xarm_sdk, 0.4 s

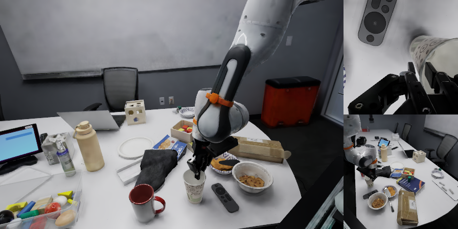R 419 219 95, -2 15 -99, -10 98 15, 22. Camera 13 590 615, 76 -49 -42, -57 -82 -7
arm.set_servo_cartesian([419.0, 218.6, 94.9, 171.4, 0.0, -174.1])
arm.set_gripper_position(214)

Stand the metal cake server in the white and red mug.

arm.set_servo_cartesian([418.8, 216.9, 115.6, 171.4, -0.1, -174.2])
arm.set_gripper_position(217)
